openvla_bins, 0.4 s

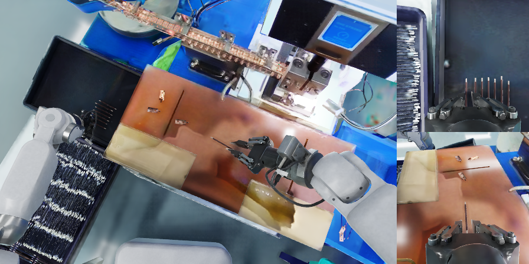R 86 39 769, -61 -15 78, 51 -83 23, 17. L -387 -34 1074, 0 -7 100, 40 -91 -6, 12. Camera 771, 0 -27 -96

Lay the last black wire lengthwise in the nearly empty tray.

127 128 130 128 128 128 51 128 128 128 128 128 128 34
